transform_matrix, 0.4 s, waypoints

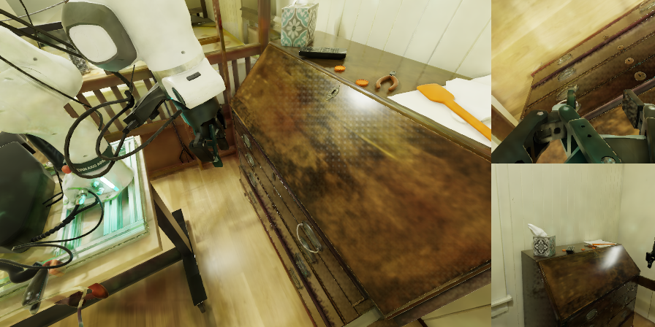R 332 -294 223, 13 -6 -99, 60 80 3, 51. Camera 261 -635 536, 25 65 -72, 89 -44 -9
matrix: -0.788 0.602 0.129 0.332 0.600 0.798 -0.056 -0.294 -0.137 0.033 -0.990 0.223; gripper: 0.051

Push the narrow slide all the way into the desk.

matrix: -0.679 0.715 0.168 0.322 0.709 0.697 -0.105 -0.357 -0.192 0.048 -0.980 0.200; gripper: 0.043
